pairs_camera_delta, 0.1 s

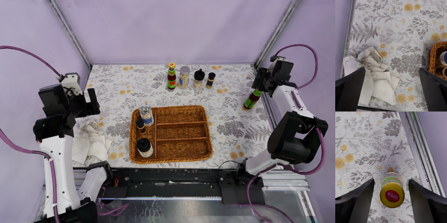R 476 -133 854, 26 -32 91, 95 27 -18, 54. L -333 -25 691, -8 -40 91, 99 -11 5, 85. Camera 855, -2 -50 -86

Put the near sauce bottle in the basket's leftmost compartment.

R: position x=+2 y=+1 z=+8 rotation rx=-0.7 ry=-0.2 rz=+0.1 grip=-7 | L: position x=+0 y=+0 z=+0 grip=+1
